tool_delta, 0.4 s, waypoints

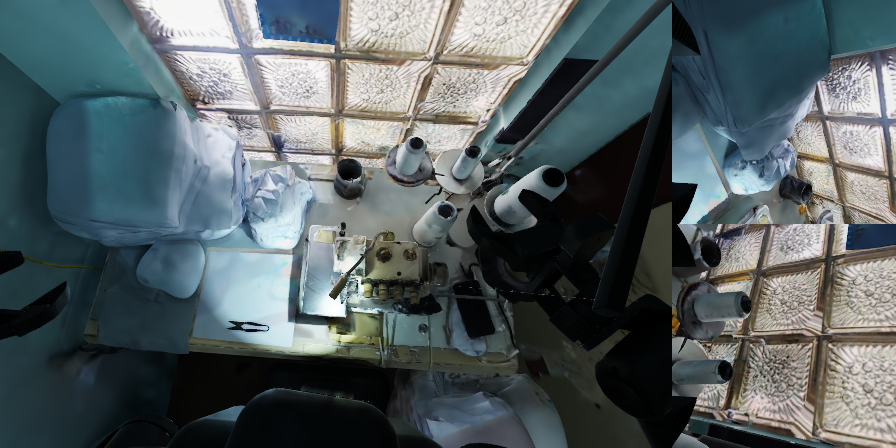R 285 557 244, -29 32 90, 95 1 30, 94. L -444 517 105, 39 59 70, 88 -2 -48, 94. Camera 865, 0 95 32, 100 0 0

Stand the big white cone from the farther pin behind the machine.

R534551495513471492500
